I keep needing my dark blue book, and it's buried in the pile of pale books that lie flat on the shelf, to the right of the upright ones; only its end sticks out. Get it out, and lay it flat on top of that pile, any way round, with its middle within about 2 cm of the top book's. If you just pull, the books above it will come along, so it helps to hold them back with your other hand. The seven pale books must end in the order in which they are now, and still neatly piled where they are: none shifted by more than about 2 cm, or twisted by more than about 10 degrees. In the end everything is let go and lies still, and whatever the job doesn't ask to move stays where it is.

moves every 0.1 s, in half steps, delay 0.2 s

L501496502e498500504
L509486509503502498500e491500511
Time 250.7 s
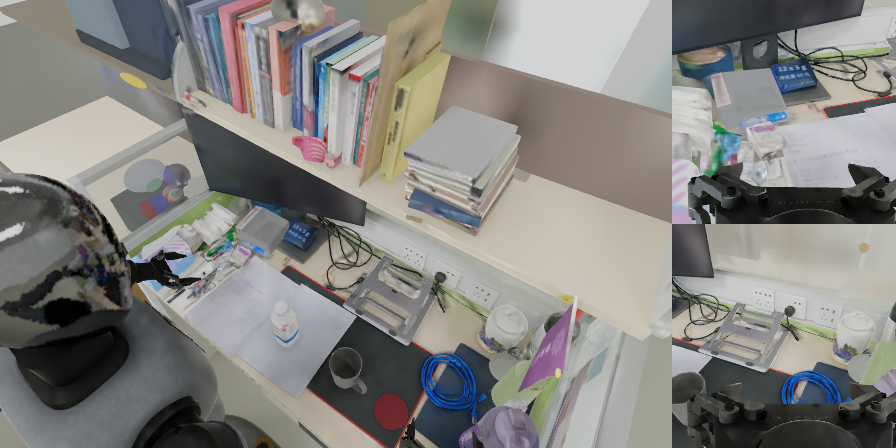C547 R550691304522556580597496476103e463666192 L397730420565556552562500422103e323699295

L517470517508506497500e481502525
L526456526511510495500e473502538
L534442530514512492500e465502551
L540430536517512490500e459498560
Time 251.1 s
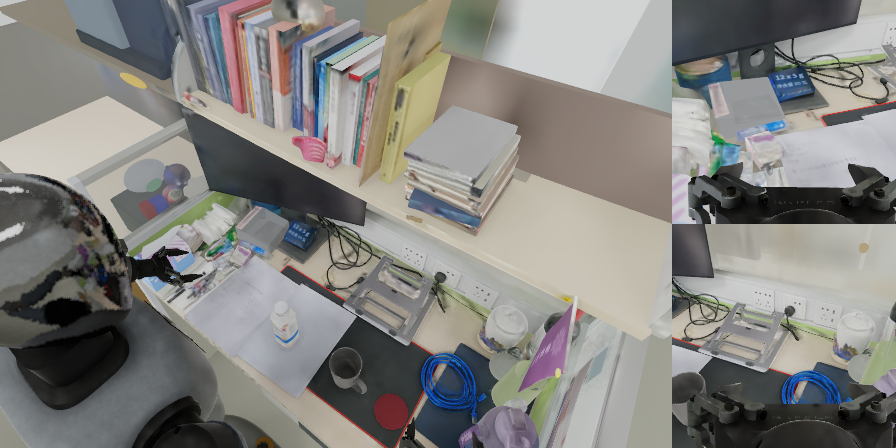C547 R550691304522556580597496476103e463666192 L399726422568553551560501420103e320699299

L547418535519514489500e454494574
L555406532518518487500e452490588
L561394531520520486500e451486601
L567384526521520485500e452478609
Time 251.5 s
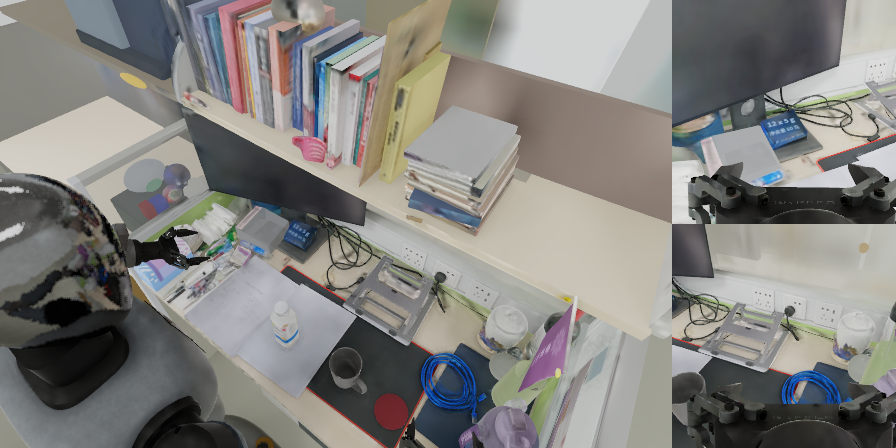C547 R550691304522556580597496476103e463666192 L409710428577541549552506415103e311698312

L573376517520522483500e454468615
L576370507518524485500e458458625
L579366498516524484500e466446629
L583364486516526484500e475434631
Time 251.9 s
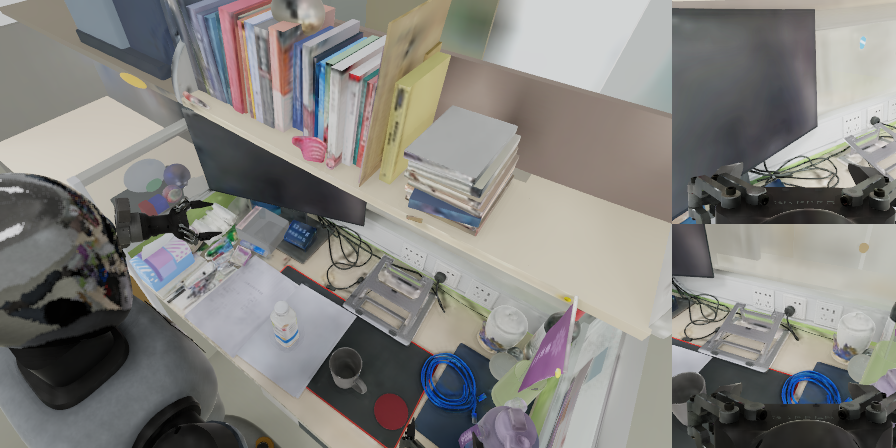C547 R550691304522556580597496476103e463666192 L424685432588525541539512409103e302692335

L583366476514526485500e482422630
L583368466510524486500e492412628
L585372455506524488500e503400623
L586380445503524490500e513390616
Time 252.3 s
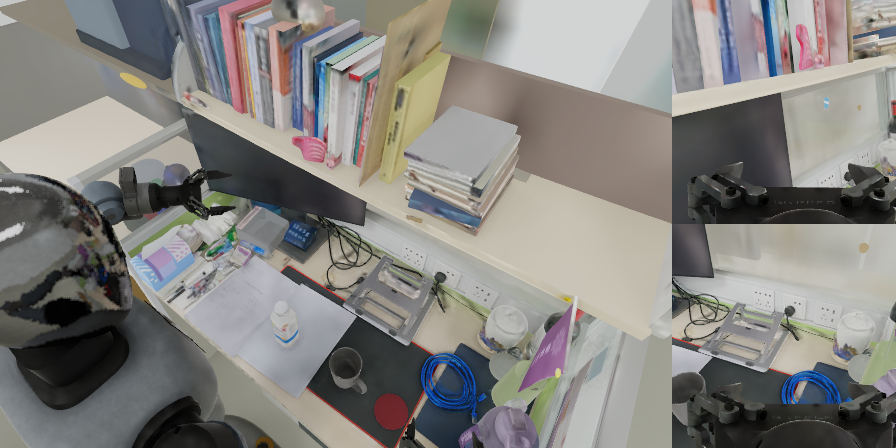C547 R550691304522556580597496476103e463666192 L441657427596510525523517404103e297677362

L585388440501522492500e523382606
L585400433499520496500e534376593
L583412427499520498500e542370580
L581424424498516501500e552368566
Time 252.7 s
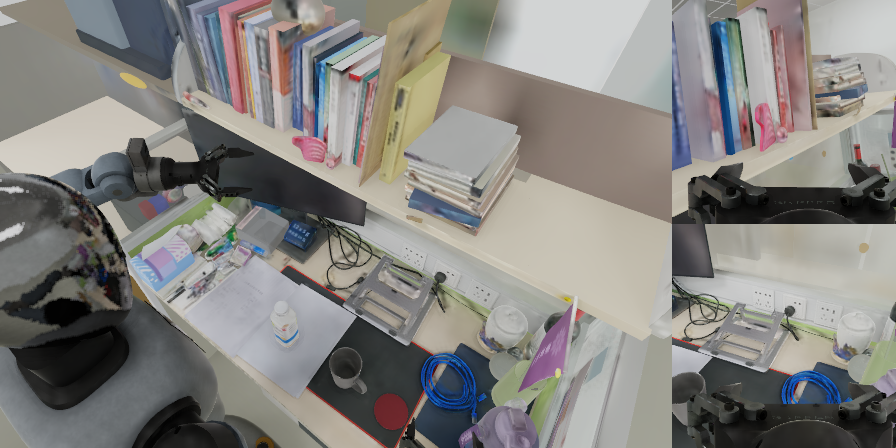C547 R550691304522556580597496476103e463666192 L459633415600503508508516402103e300654385

L580442426493514505500e558368552
L576452424495510506500e563370537
L573464429494506509500e566376524
L569478427494506509500e569382510
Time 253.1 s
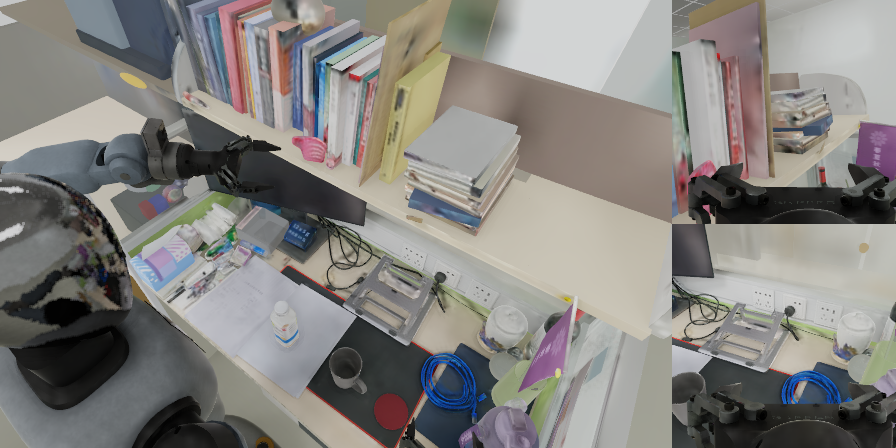C547 R550691304522556580597496476103e463666192 L476618399600505496496511401103e311627398

L564488435495504511500e569388500
L559502441495500513500e569398490
L554506448496498512500e567408484
L546514451496498512500e562420481
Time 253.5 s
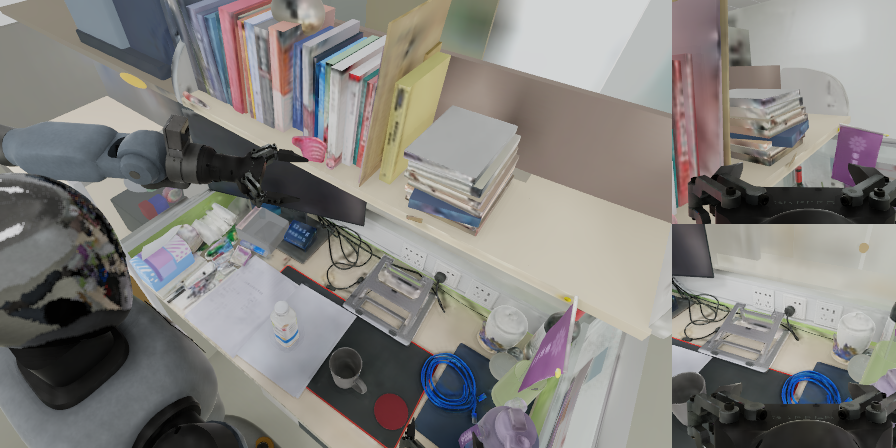C547 R550691304522556580597496476103e463666192 L490615385599513493492505400103e325603400

L540516460497496510500e557432477
L533516467499496508500e552442476
L526518472500496510500e543452477
L521514481500496507500e535464480
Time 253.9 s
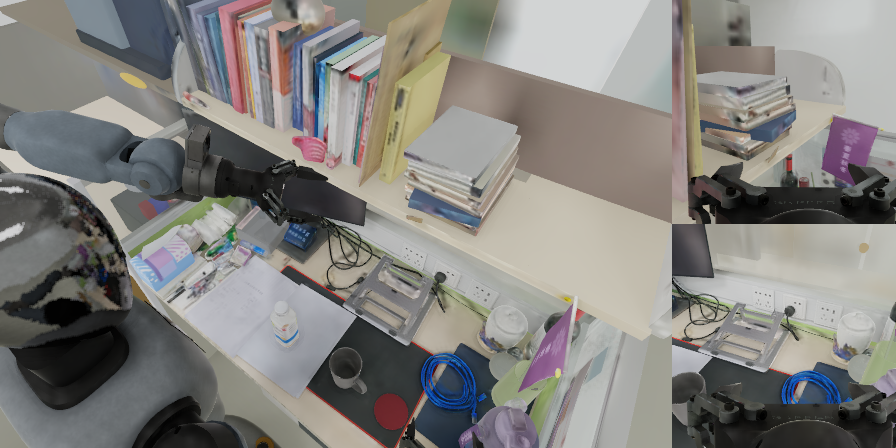C547 R550691304522556580597496476103e463666192 L499619375598521494494501400103e337587396

L515510487501496504500e526474484
L508506494e515486490
L505498497e505494497
hold
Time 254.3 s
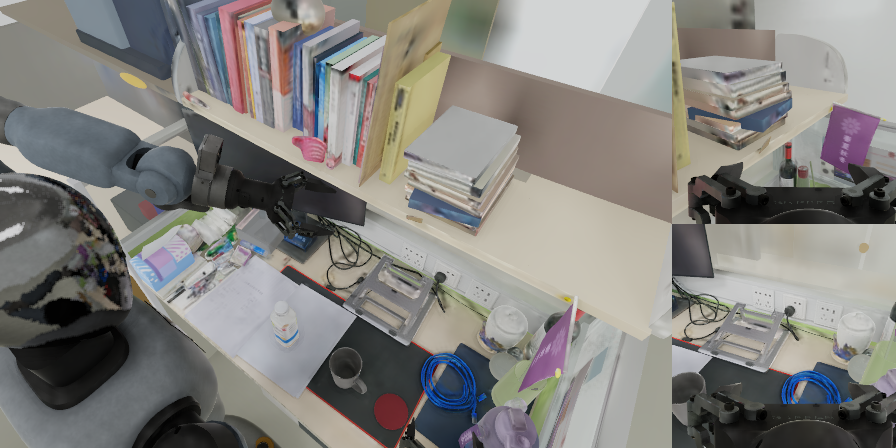C547 R550691304522556580597496476103e463666192 L503622371597526497497500400103e344580393

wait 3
R503492508501498494500 L503500500498500501485
R506486515501496487500 L507500503498498501485
R513466535502492474489e517474496 L511500502500498500474
R518450553502488464489e528470495 L514500502500498500482
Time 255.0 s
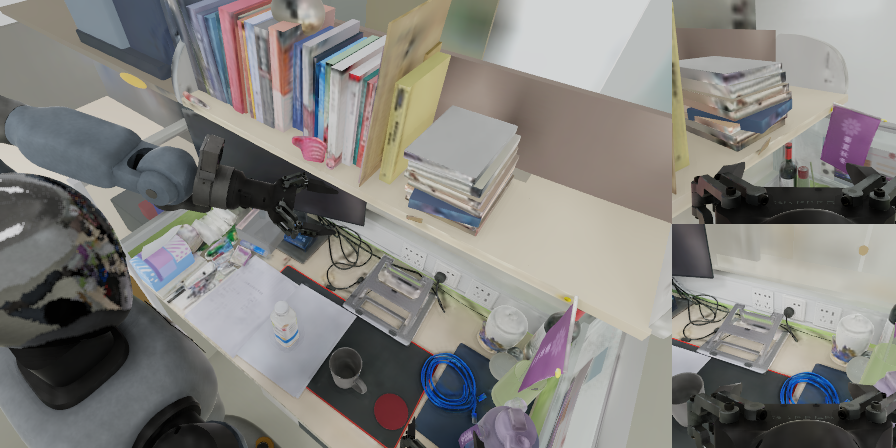C547 R551690305523555580597494476103e463665192 L504622371596526497497500400096e345579392

R518434571500484451478 L521498505500496503474
R519418582503482442484 L526496506500494503482
R508404592505480438476 L533496509500494503474
R504402593504480436483 L537498511500492503482
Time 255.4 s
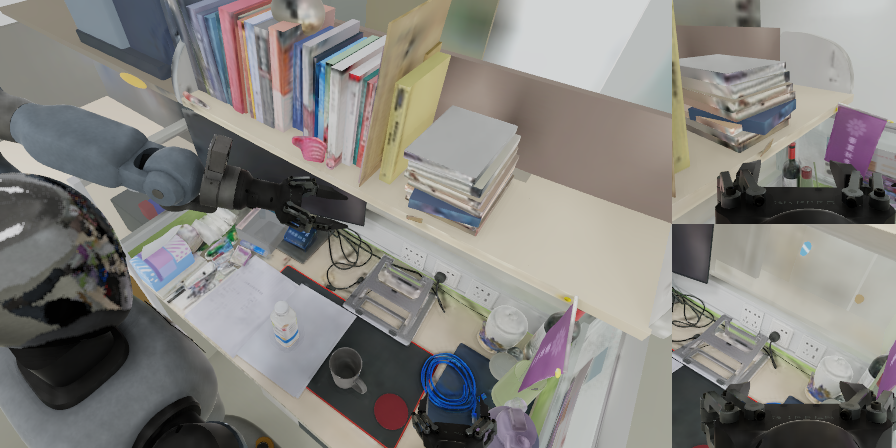C547 R556679316532546583592465484085e470663193 L507622372596527500500500400066e349577392

R492400593504480436476 L544496513500490503474
R485400594505480438483 L547496511500490503482
R475400593503478439476 L544494511500492503474
R470400592502478437483 L541494510500492503482e546498507
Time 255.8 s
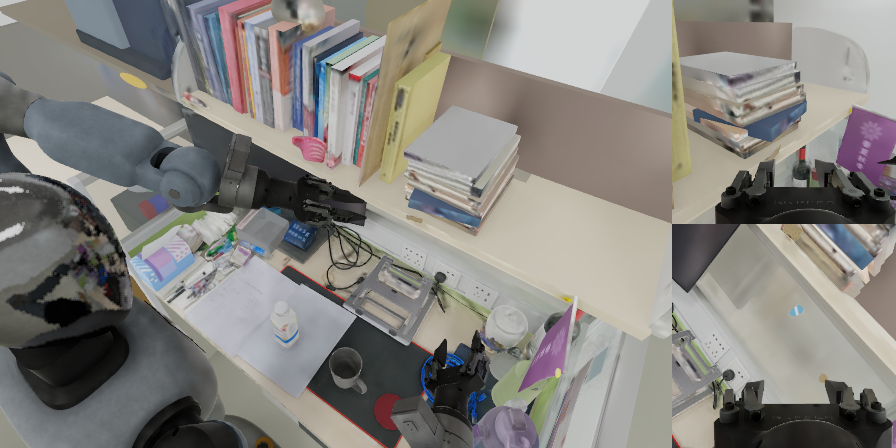C547 R558658335538527589567426493058e483663196 L515622374595530506506499400037e358573390

R462400588502480437484 L537496511500492503474e541504513
R455406586503482439491 L532498507498494501482
R455422571503484449495 L522498504498496501492
R458438559503486459500 L517498503
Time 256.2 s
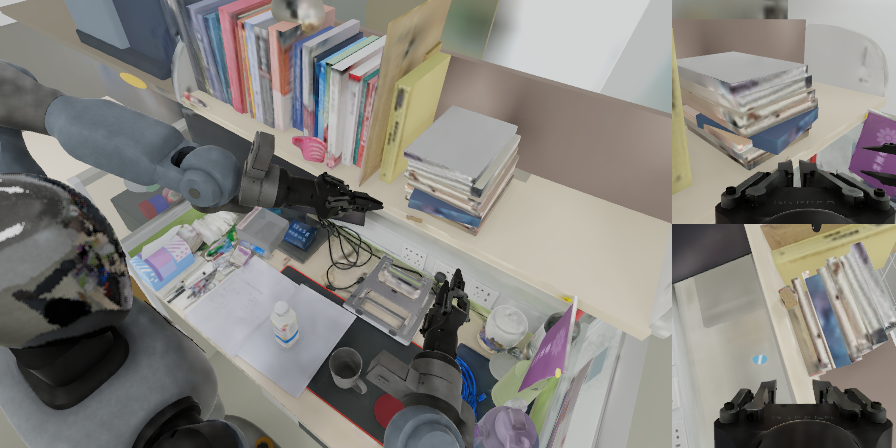C547 R552637353533509594528404499034e498658201 L523621376594532511512499401004e367572390

R473458538503490473500 L512498504501498502500e516510516
R485474523501494484500 L511500505e514514520
R497488510500498493500 L506500501
R498494504
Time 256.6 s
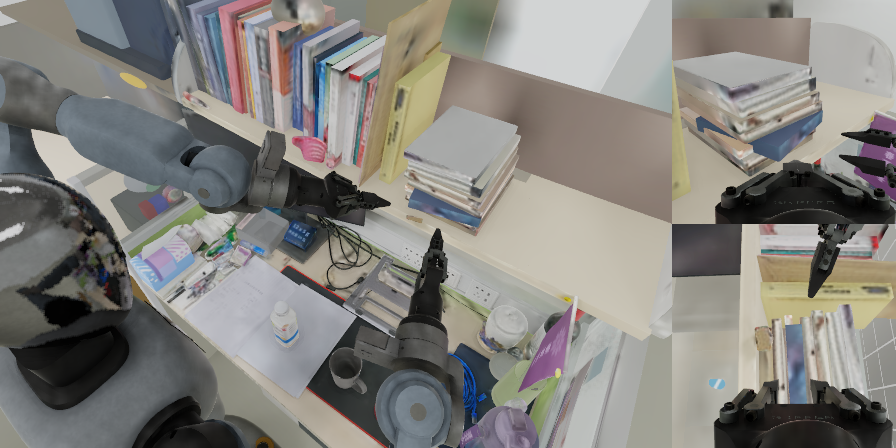C547 R545626364526499596502400499032e508654206 L527621376594532513514500401000e371572391

hold
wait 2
R502496510 L511498505498498501500
R507496520499498498500 L520498508
R515496538499496498500 L541494513
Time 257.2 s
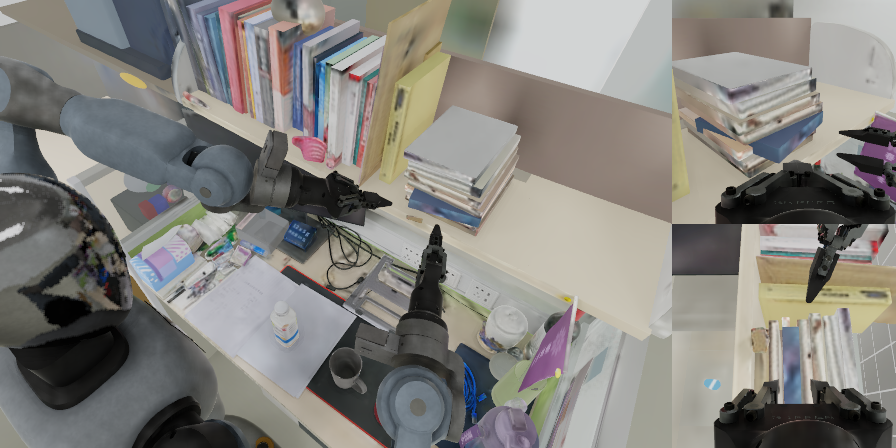C547 R545625365525499597500400499032e510653208 L527621377594533513514499401000e373573392

R522498553499496498500 L554492518500500503500e550516516
R521502551497496500500 L563492524e555520520
R520504542 L566488524498498504500
R516502533 L556494517
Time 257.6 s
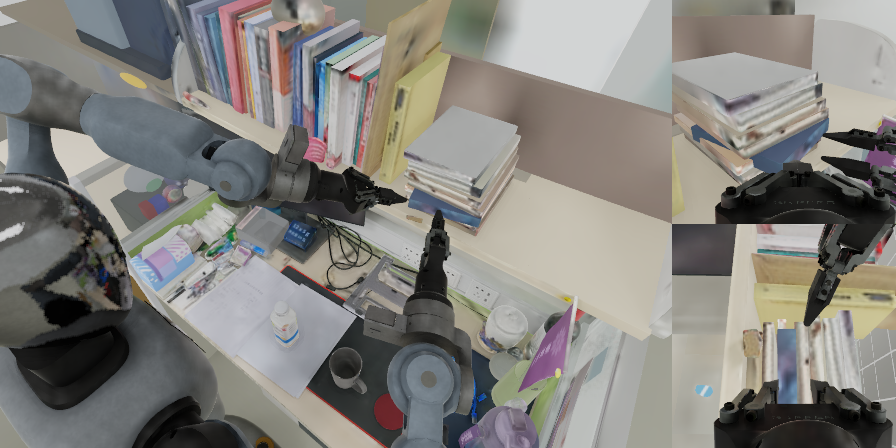C547 R547624373522499597498400499032e517648213 L536620379593534513514500401000e380574393

R510504527 L546492514e540522516
R508504521 L531504510e529526524
R507504520 L522508504
R505504511500500500469 L517506500
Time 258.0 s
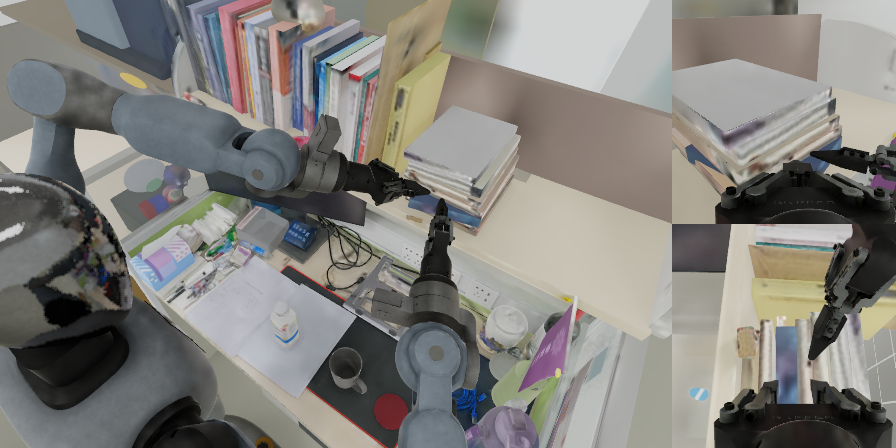C547 R550623380522499598498400500032e522644219 L546620383592536514515500401000e389577395

R502504503500500500469 L516506501
R503506500500500500481 L510504500e511514512
R502502499500500500491 L504500502e504512512
R502500499500500500491 L501498504
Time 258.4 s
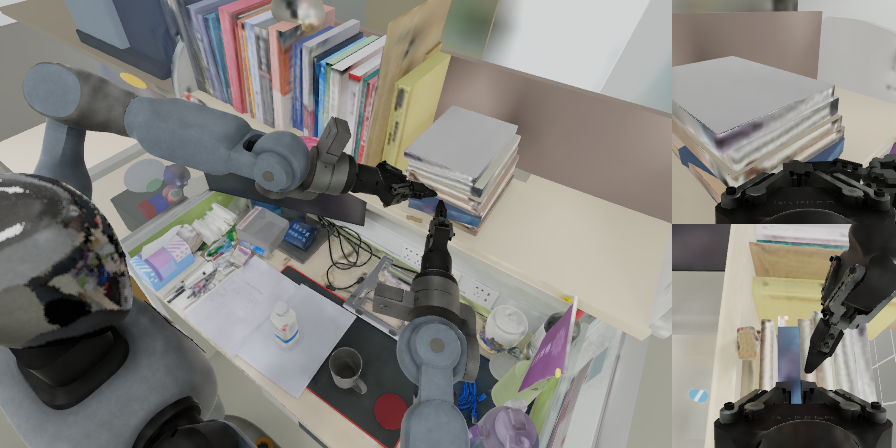C547 R550624382522499598498400500010e524643220 L549621383592536513515499401000e392579397

R502500499500500500491 L501498504
L501498504
L501498504
L501498504
L501498504
L501498504
L501498504
R494500499 L501498504
R489500498 L501498504
R484500494 L501498504
R477500492 L501498504
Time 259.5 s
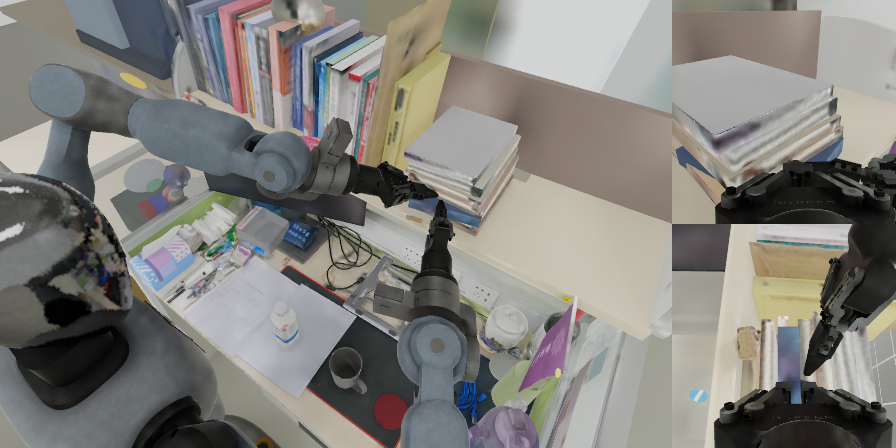C547 R550624382522499598498400500010e524643220 L549621382592536513514499401000e393581398

R473500490 L501500504
R472500488 L501500504
R473500490 L501500504
R476500490 L501500504
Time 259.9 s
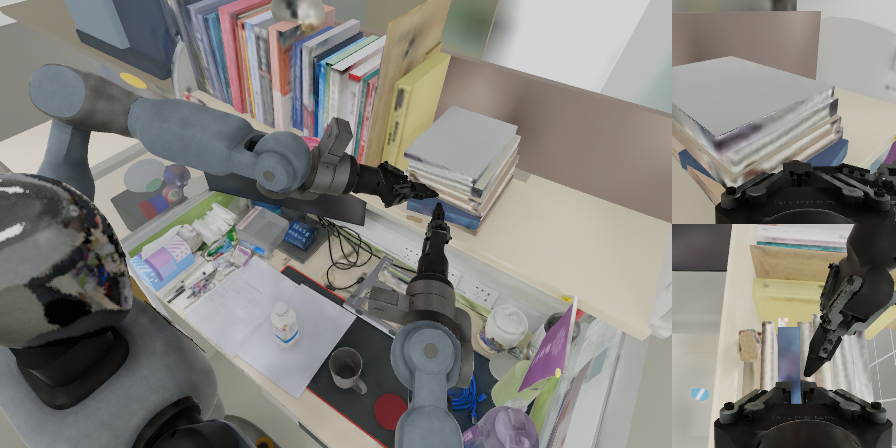C547 R549624380523499597498400500010e522644219 L550621382592536513514499401000e393581398

R480500497500498500515 L501500504
R485500503500498500515 L501502504
R500500510500498500513
R511500512
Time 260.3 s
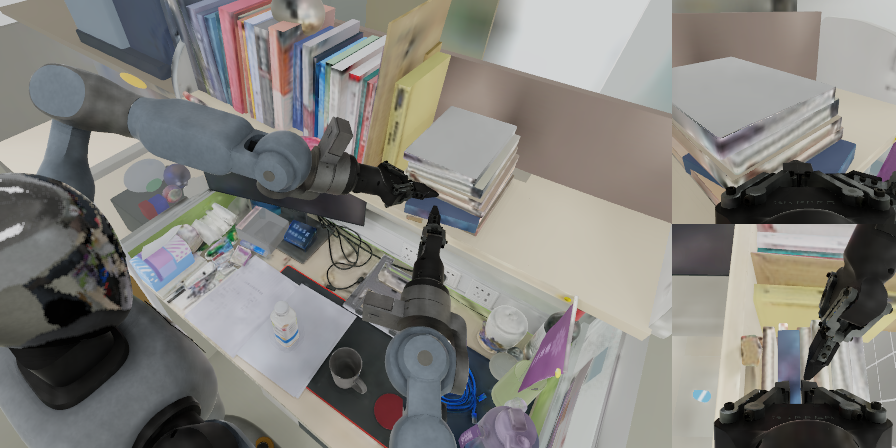C547 R546624378523499597498400500021e521645217 L550621382592536513514499401000e393581398

R514502512
R507502510
R506502508
R507502510
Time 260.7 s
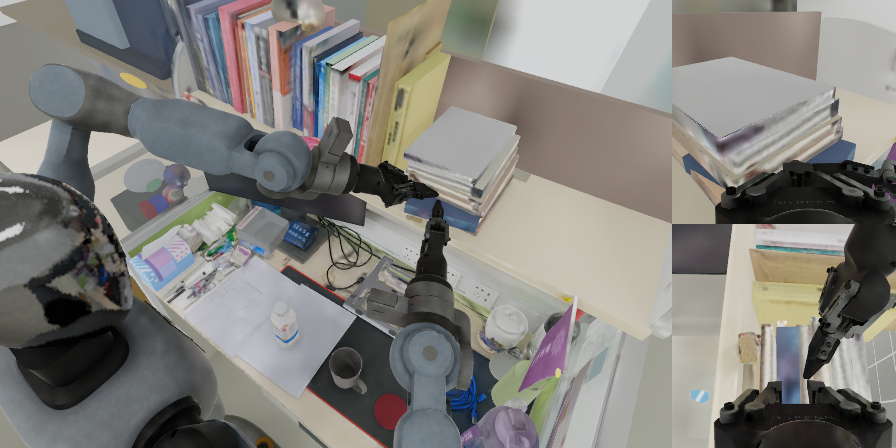C547 R549624380523499597498400499024e522644218 L550621382592536513514499401000e393581398

R508502511
R507502510
R503502508
R502502506499498498476
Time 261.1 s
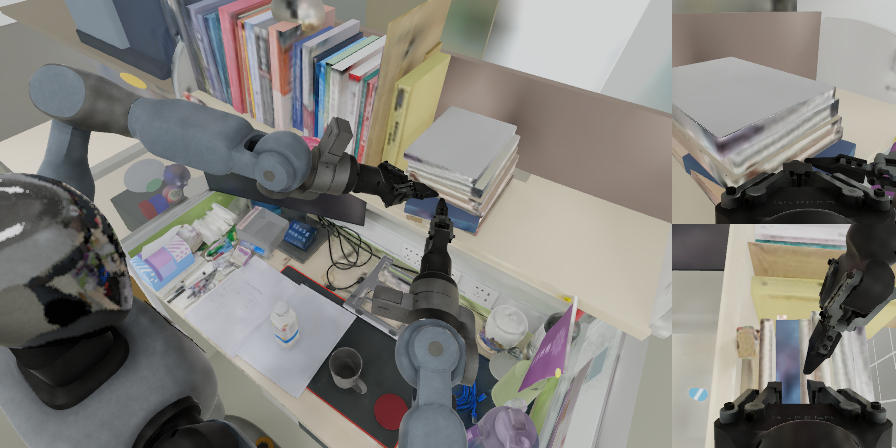C547 R550624381522499597498400499024e523644219 L550621382592536513514499401000e393581398

R498502504499498498476
R498504504498500501486
R497500502500500500491
R494500502500500500491
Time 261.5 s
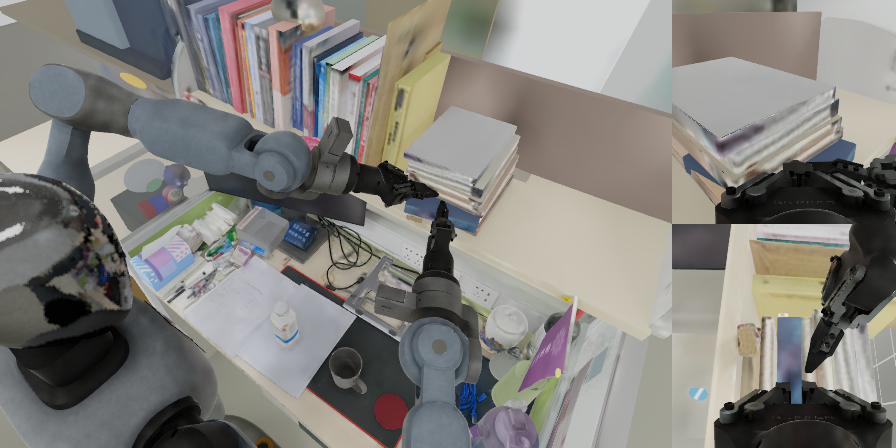C547 R551624382522499598498400500010e524643220 L550621382592536513515499401000e393581398

R491500501500500500491
R487500499
R488500501
R486500500
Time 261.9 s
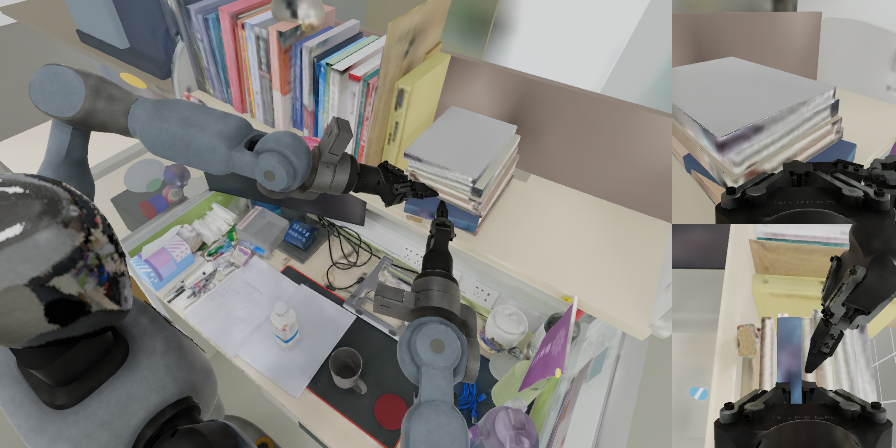C547 R551624382523499597498400500010e524643220 L550621383592536513515499401000e393581398

R482500498
R479500498
R478500496
R479500498
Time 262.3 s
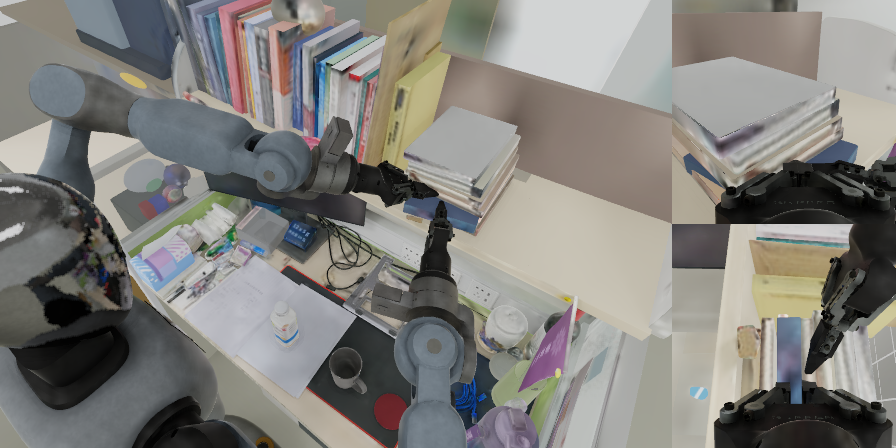C547 R550624381523499597498400500010e524643220 L550621383592536513515499401000e393581398

R479500498
R479500495
R478500493
R500500500500500500491
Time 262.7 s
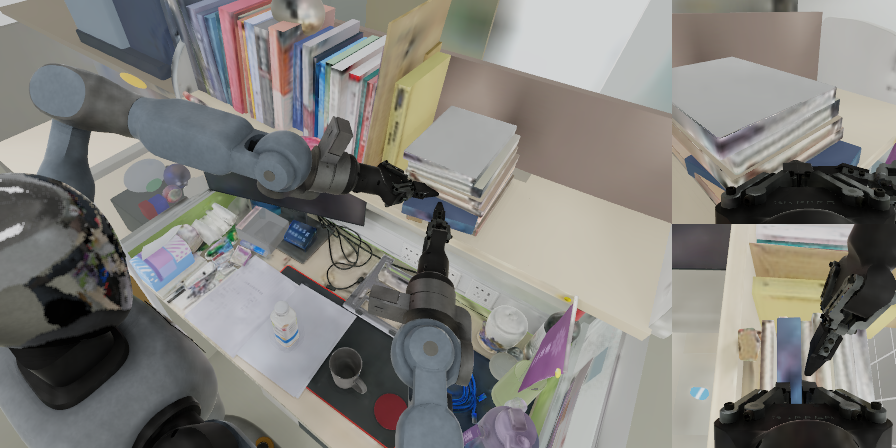C547 R549624381524499597498400500010e523644219 L550621383592536513515499401000e393581398

R500500500
hold
hold
hold
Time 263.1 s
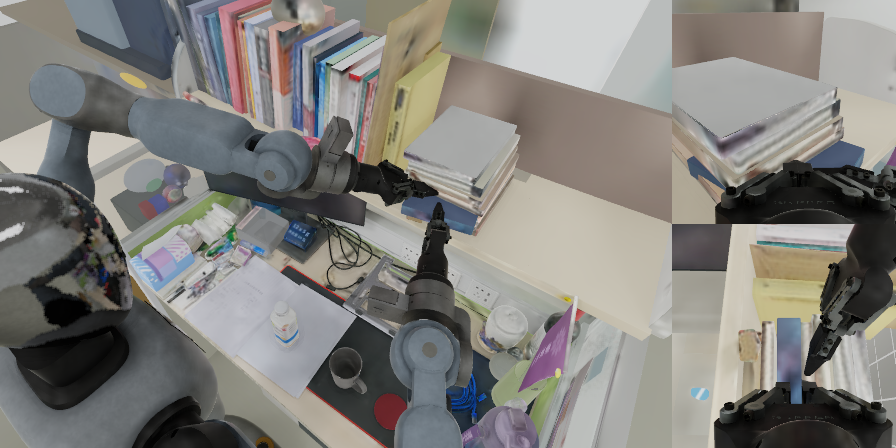C547 R549624380524499597498400500010e523644219 L550621383592536514515499401000e393581398

R494500499
R492500499
R485500496500496500491
R481500494
R478500493
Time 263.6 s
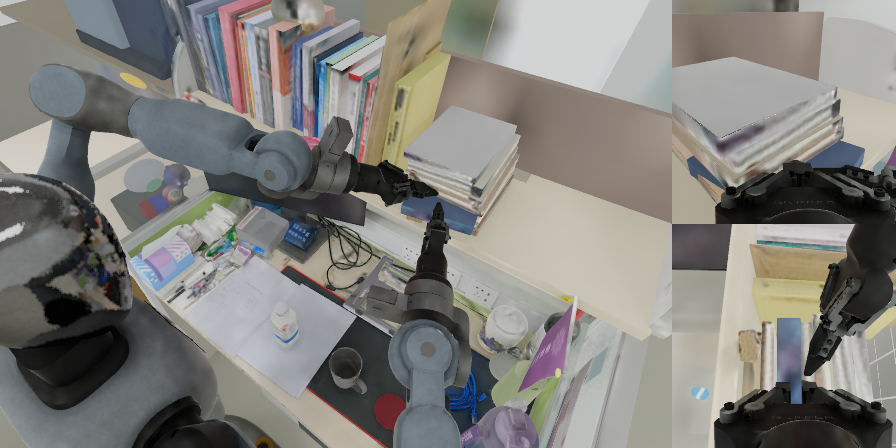C547 R549624380524499597498400500010e523644219 L550621383592536514515499401000e393581398

R477500492
R476500490
R475500488
R476500487
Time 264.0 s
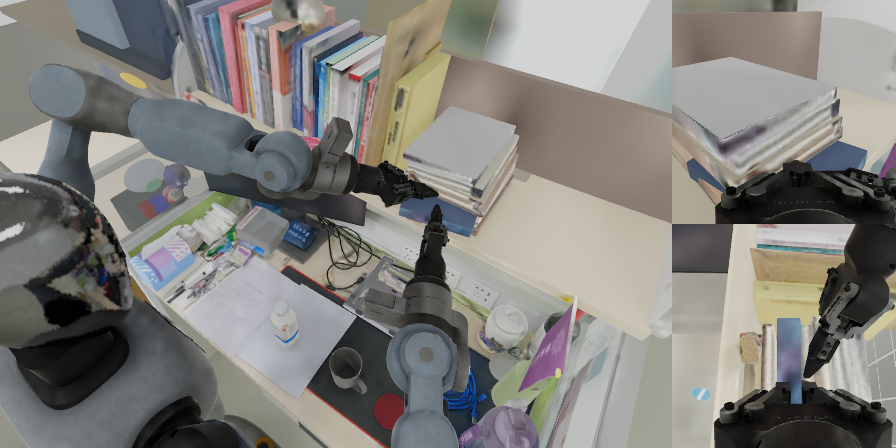C547 R548624379524499597498400500010e521645218 L550621383592536513515499401000e393581398

R478500489
R478500489
R478500489
R478500489
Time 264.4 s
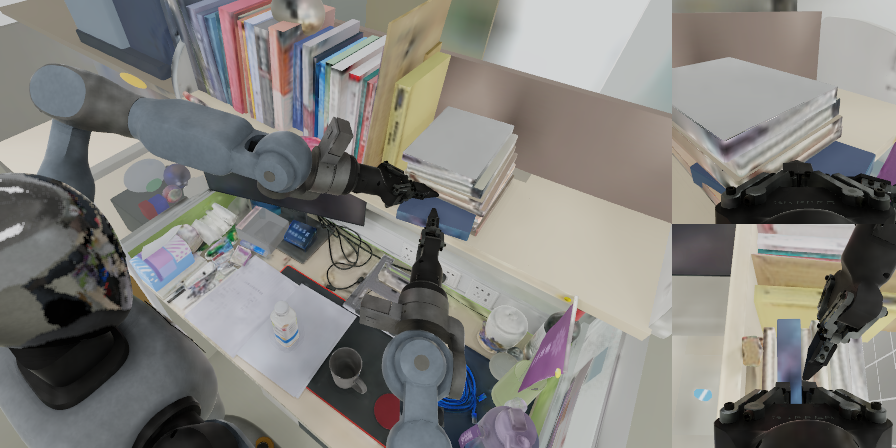C547 R546624376524499597498400500010e519646216 L550621383592536513515499401000e393581398

R500500500500500500491
R500500500
R505500511
R506500508 L499498496
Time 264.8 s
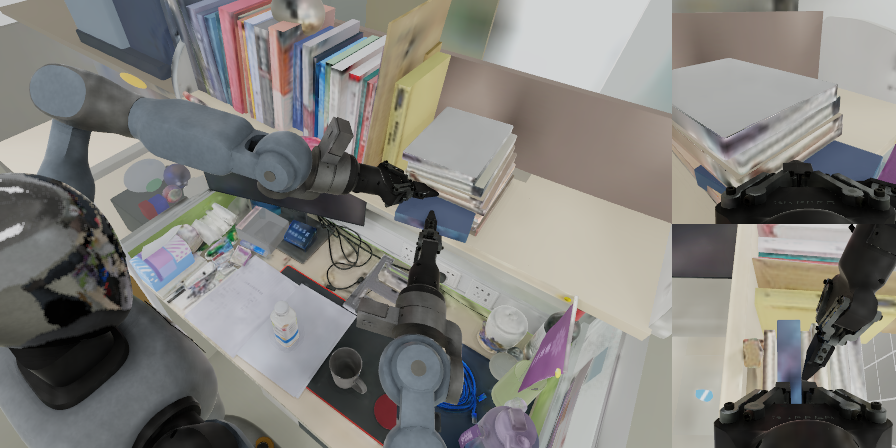C547 R545624375523499597498400500010e519647215 L550621384592536514515499401000e393581398

R503500505e505498504 L499498496
L499498496
L499500496
hold
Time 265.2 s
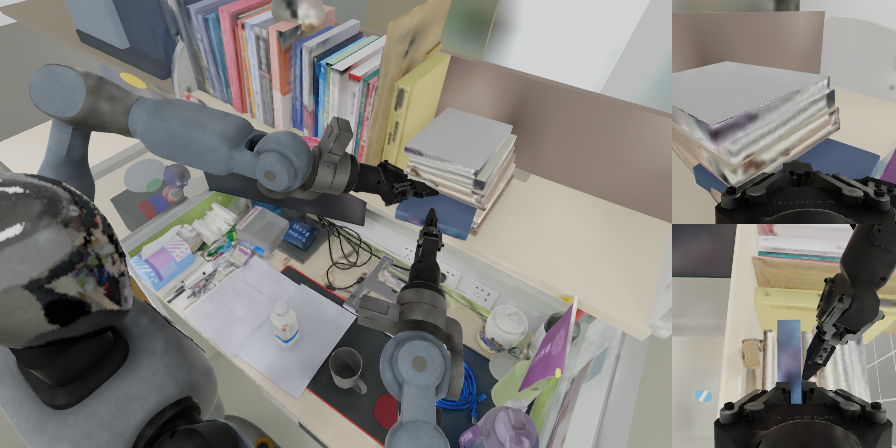C547 R545624376523499597498400500010e519647216 L550621384592536514515499401000e393581398

hold
R503500500500498500491 L499496498
R500500500499496498491 L500492503
R496500498 L500492507
R492500496 L501496512
